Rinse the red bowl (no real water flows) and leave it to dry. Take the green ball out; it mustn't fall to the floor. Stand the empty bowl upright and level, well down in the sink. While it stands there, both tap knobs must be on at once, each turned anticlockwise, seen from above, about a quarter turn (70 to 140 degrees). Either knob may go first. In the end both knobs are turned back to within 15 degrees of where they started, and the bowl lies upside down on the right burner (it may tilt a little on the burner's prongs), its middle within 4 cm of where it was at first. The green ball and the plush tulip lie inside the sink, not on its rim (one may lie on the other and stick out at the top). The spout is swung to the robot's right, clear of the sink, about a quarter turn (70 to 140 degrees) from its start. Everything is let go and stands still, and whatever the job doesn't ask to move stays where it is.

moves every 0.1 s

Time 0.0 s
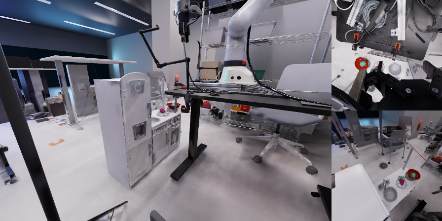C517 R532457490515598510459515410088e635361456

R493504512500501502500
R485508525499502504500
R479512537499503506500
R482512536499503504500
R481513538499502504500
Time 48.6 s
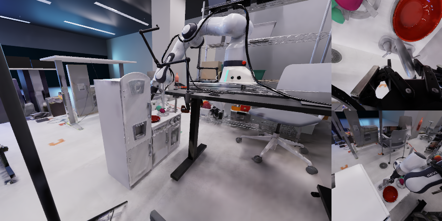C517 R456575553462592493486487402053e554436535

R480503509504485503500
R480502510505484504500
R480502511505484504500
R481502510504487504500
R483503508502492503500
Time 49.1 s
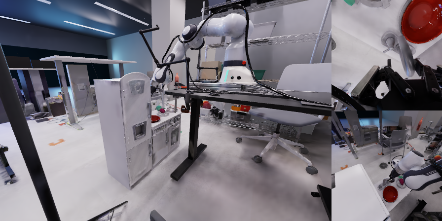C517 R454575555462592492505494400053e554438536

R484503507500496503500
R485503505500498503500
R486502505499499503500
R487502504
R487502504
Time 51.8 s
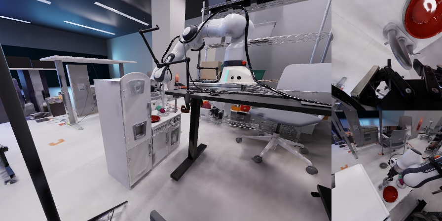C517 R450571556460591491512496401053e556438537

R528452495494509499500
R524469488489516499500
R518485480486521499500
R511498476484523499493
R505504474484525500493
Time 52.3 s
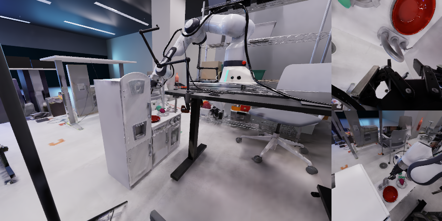C517 R455562553461591487493484402051e559427539

R501506476484525500490
R499507479484526500495
R498508480485526501494
R496509481485526501500
R496511481485526501493
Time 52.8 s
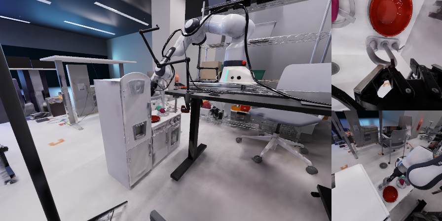C517 R455564546458589483466467412039e559428539

R496511481484527501500
R496511481484527500494
R496511482484527500500
R496511482484527500494
R497511483484527501500
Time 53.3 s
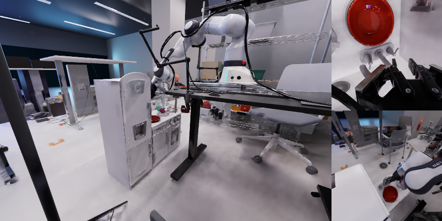C517 R454567539454586479442453434031e558431539

R497511483484527501493
R497512483484527500500
R496515484484527500494
R493519485484527500500
R486528489487523500500
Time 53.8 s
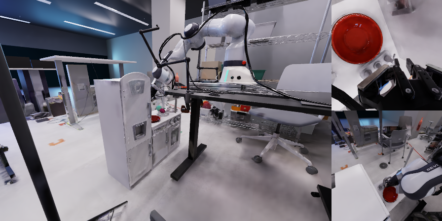C517 R453571532449583478426444462023e557437538

R479537495490519501500
R474543501493516501500
R478537503495512501500
R479535504497509501500
R480531505498507500500
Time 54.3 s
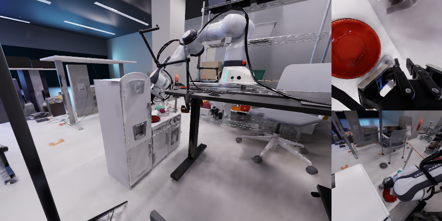C517 R447581530446581479423442475023e555449535

R481528505498506500500
R483526505498505500500
R486525504498504500500
R490523504498504499500
R492521504498504499500
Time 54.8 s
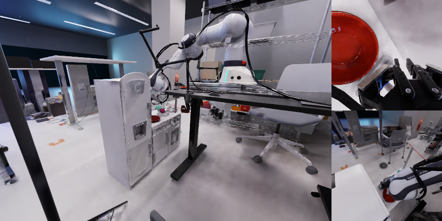C517 R442587531445581479423441476023e552456530

R493520504498504499500
R494519504498504499500
R494519503498504499500
R496517503498503499500
R498515502498503499500
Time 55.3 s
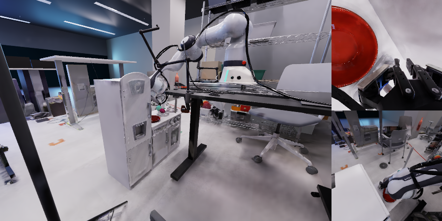C517 R439590531445581479423441476023e551460527

R499513502499503499500e495510489
R500511502499503499500e495508491
R501510501
R502510501
R503510502
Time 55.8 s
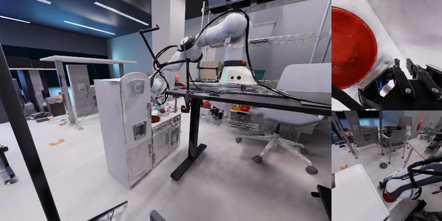C517 R439591531445581480422441479023e550461526

R503508502
R501505502
hold
hold
hold
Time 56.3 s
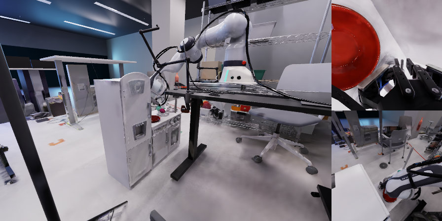C517 R439593532445581480422441479023e550463524

hold
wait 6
R497505498
R494510496
R489516496
R486520496
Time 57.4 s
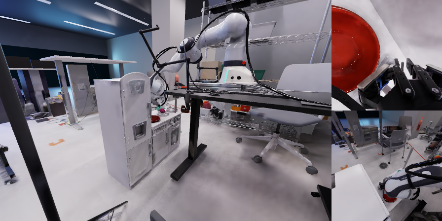C517 R439595530446581478421442479023e549464522

R488517498
R488510500
R497505504504498502500
R508505509507495503500
R515506512511491503500
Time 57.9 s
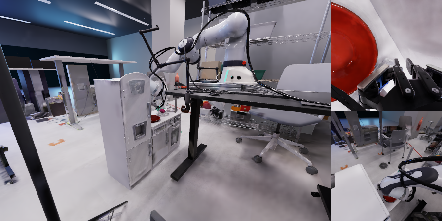C517 R436597530445581480423442473023e545466515

R516505513515487504500
R515503510518485505500
R512500507519483505500
R511499507520482505500
R511499507520482505500
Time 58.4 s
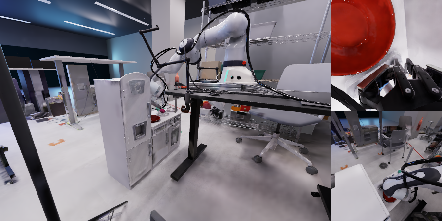C517 R440598534445583486435447445023e547466518

R510498507519481505500
R508497508519481505500
R507497508519481505500
R505496508519481505500
R503496507519481505500
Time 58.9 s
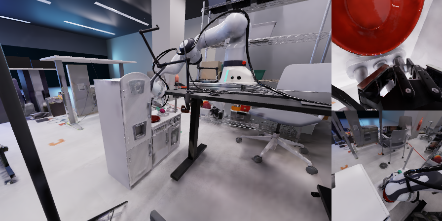C517 R442598537445583491455461419023e549466521

R502496507519481504500
R501496507520481504500
R502496507520480504500
R502497505515486503500
R503498504509492502500
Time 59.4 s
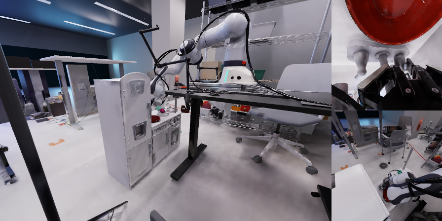C517 R441597539444583494477478405023e549467521

R503499503506497502500
R503498502504499502500
R503498502503500502500
R503498501503500502500
R503499501
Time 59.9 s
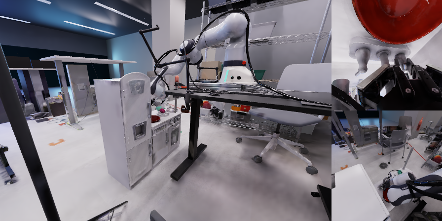C517 R441597539444582496480482404023e550467522

R502499500
hold
hold
R498498499
R498498499
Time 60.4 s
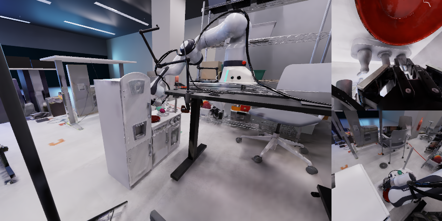C517 R442597540443582497480482404023e550467522

R498499499
hold
hold
hold
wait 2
R500500495504493500500
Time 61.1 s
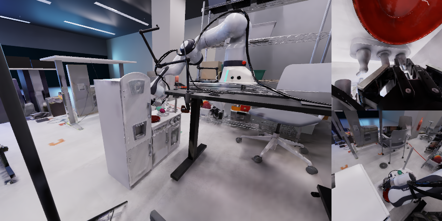C517 R442597539443582497480482404023e550467522

R499500491509487500500
R500500489505490500500
R501500490501496499500
R501500493494505499500
R500498493489512498500
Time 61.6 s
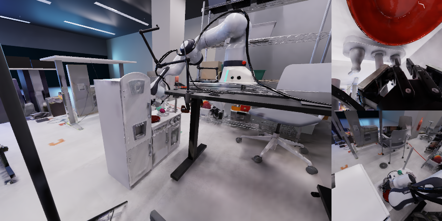C517 R441597536443582495483482403023e550467522

R498498493485517498500
R498498493483519497500
R497498492482519497500
R496498492481519496500
R495498491481519496500
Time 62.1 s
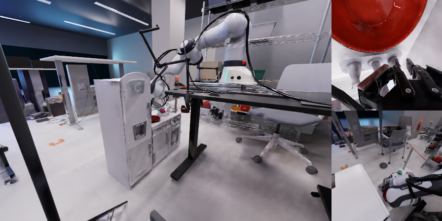C517 R441597534443582492460464416023e550466522

R494498492481519496500
R491497493481519496500
R489497494481519496500
R487496494481519495500
R486496494481519495500
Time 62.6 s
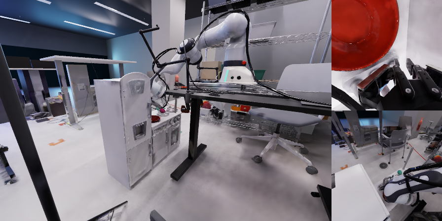C517 R440597531443582488439449440023e548466521

R485496495481518495500
R485496497481518495500
R485497499482518495500
R486497500482518494500
R488496500487513496500
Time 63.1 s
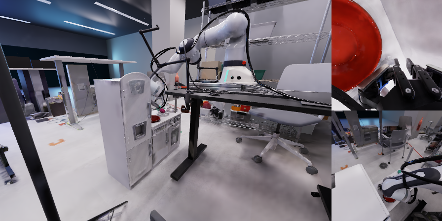C517 R437597530444581482425441470023e546466518

R489496500493507497500
R491495500496503499500e491497487
R492496501
R492495501
R492494500
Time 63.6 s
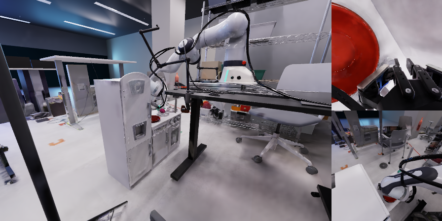C517 R436597530444581481422441478023e545466515

R494495500
R495495500
R497496501
hold
hold
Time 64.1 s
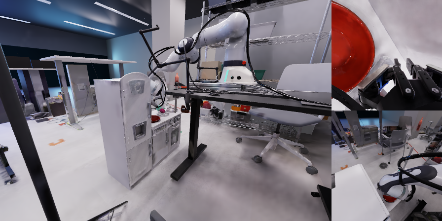C517 R434596530444581481423441476023e544465514

R502501499
R502502499
R502502499
R502502499
R502502499
R502502499
R502502499
R502502499
R506501500
R510501502
R512497503
R511492504
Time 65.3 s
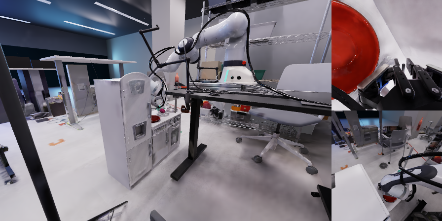C517 R437597531445581480423441476023e545464516

R517473506
R524456508
R534439510
R543428511
R548424511503495499500e535415555
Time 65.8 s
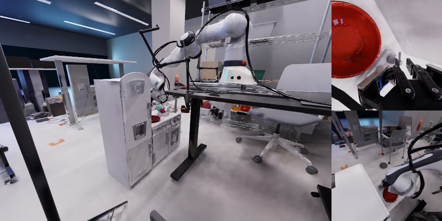C517 R444584536443580481423440477023e550452529

R540441504503494498500e527433538
R541443503505491498500
R531457502509486499500
R523465503513481500500
R514475505515478501506
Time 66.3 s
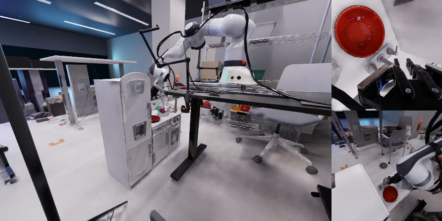C517 R455569541446581479428442462023e558434539

R508483506516476500506
R504489507516475500507e493479492
R501491507516475500500
R498491508517475501505
R496491508517474501500
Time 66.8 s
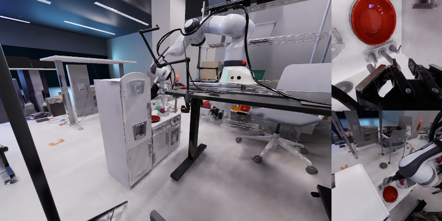C517 R458567544451585480444451433033e557428538

R495491509516474501506
R495492510516474501500
R493492511517474502506
R492492512517474502500
R491492511517474502506
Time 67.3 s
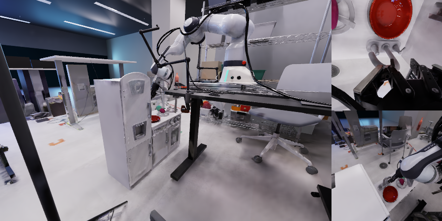C517 R458566547455587482469466411041e556426536

R490492511516474502500
R490492511516474502505
R489492512517474502500
R490493512517474502505
R490493512517474502500
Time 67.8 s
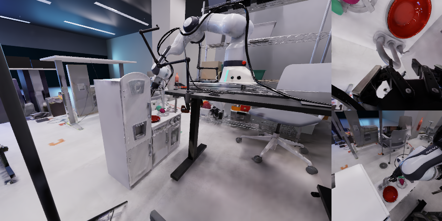C517 R458566551458590485499483401048e555425535

R489492511516475502506
R489492511516476502500
R489492508512481501500
R489492508512481501500
R489492508513479501500
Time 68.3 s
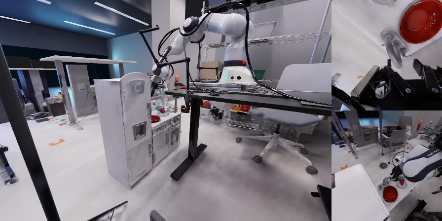C517 R458566555460591489524498403053e554425535

R489493507511483501500
R490493504508489501500
R490493502505493501500
R490493501504495501500
R490493501503496501500
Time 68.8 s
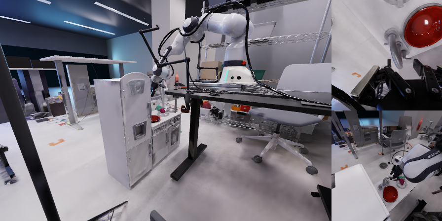C517 R458565556461591490534504406053e554425535

R490493501503497501500
R491494500502498501500
R494496500
R497498500
hold
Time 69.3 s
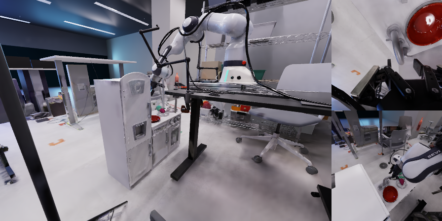C517 R455564556460591491537507407053e553425534

hold
hold
hold
hold
hold
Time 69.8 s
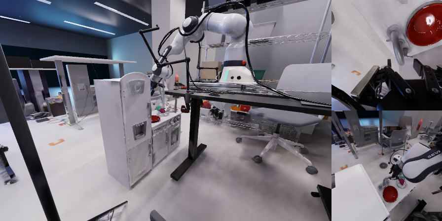C517 R455564556460591491536507407053e553426534

R495512498
R490524497
R484535496
R480544496
R486538490500503501500
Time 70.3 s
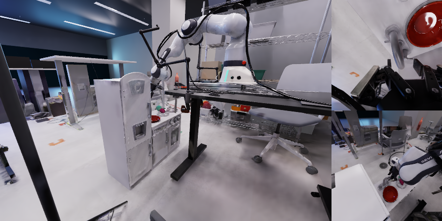C517 R453570554462592490537506407053e551430532

R493528485499505501500
R497516485496512500500
R498507489494518501500
R499502491493522501500
R501501490492524500500
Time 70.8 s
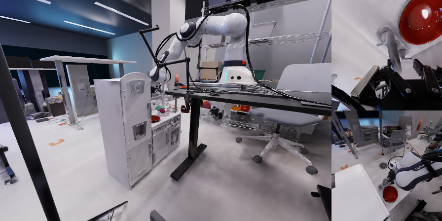C517 R452575549461592490521498402053e548435530

R503501488491525500500
R504501487491525499500
R504499487491526499500
R503498486490526499500
R503497486490525498500
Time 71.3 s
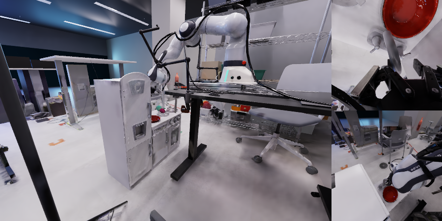C517 R450576545460591490490484402053e546435527

R503496487491524498500
R504496491494518499500
R504497492496514499500
R505498492497513499500
R505498494498510499500
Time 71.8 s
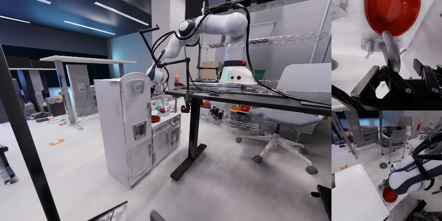C517 R449575541459591489471476407053e544434525

R505498493498510499500
R505498492497511499500
R505498493498509499500
R506499495499506499500
R507499497500504499500
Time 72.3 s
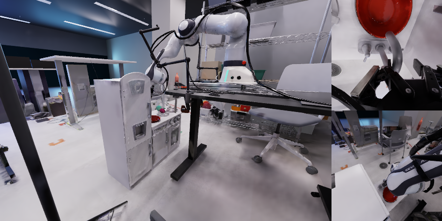C517 R448575539459591489463473411053e543433523

R507499499501503500500
R508499499
R508499499
R507499498
R504499498
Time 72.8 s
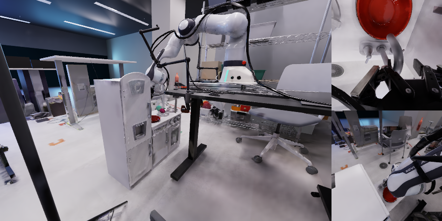C517 R450575539459591491460473412053e543433523

R502499499
hold
hold
hold
hold
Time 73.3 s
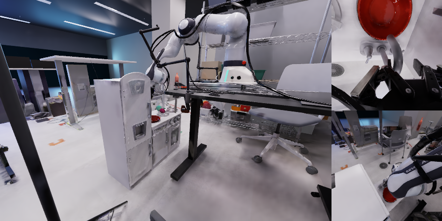C517 R450574539459591491461474412053e543432523

hold
R500501503
R502501506
R504502510
R505502512
R512484511
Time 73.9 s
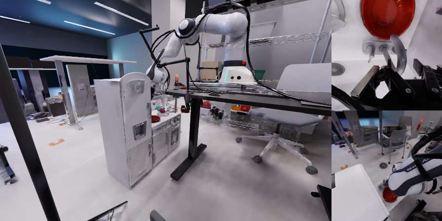C517 R451574541459591492461474412053e544431524

R518466509
R521459511497505500500
R522457514496509500500
R518475518494515501489
R514494521493520501489
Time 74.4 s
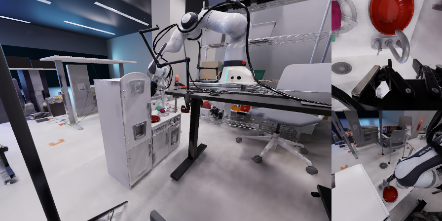C517 R457563548457590494453472417046e549422528

R509510522492524501484
R504520524492525502492
R497527525493526502486
R490533529493527503492
R482541527494524504489
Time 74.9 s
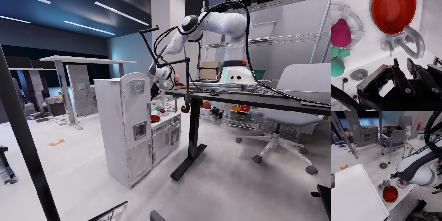C517 R461568556456590499431466436026e550426531

R476547526495520504495
R474549523496516503500
R477540517498512502500
R477536511499507502500
R477532507499504502500
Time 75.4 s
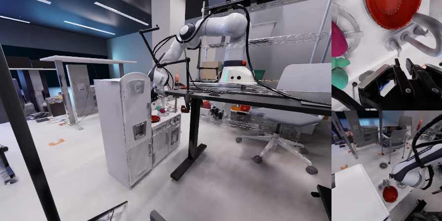C517 R457580561455589503423463448021e547440528

R478529507498503502500
R481527507498503501500
R484525507
R486522506
R487520505
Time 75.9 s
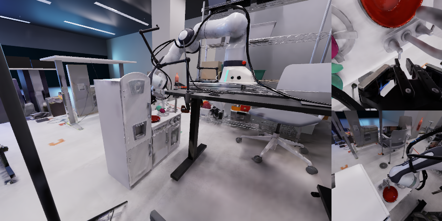C517 R452586562454589503423462449021e545448524

R488519504
R489519504
R489519504
R491516504
R493514503
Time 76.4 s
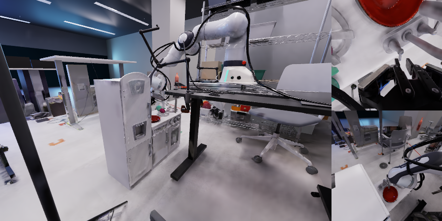C517 R450589563454589504423462449021e544452522

R494511502
R495510502
R496509502
R496509502
R496508503
